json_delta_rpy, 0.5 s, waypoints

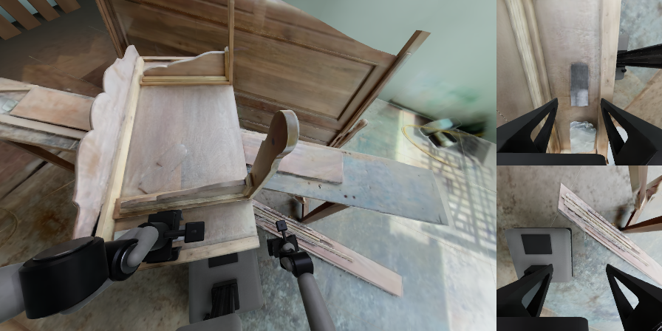R 180 -300 -176, 18 -1 -98, 0 -100 1, 89. L 288 69 108, -2 -18 -98, -100 6 0, 70. Base. Camera 282 -90 586, 37 -15 -91, -16 -98 10

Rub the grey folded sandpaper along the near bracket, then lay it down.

{"right": {"position": {"x": 0.3, "y": -0.1, "z": -0.2}, "rotation": {"roll": 0.1, "pitch": -0.1, "yaw": 0.0}}, "left": {"position": {"x": 3.8, "y": -6.9, "z": -13.9}}}
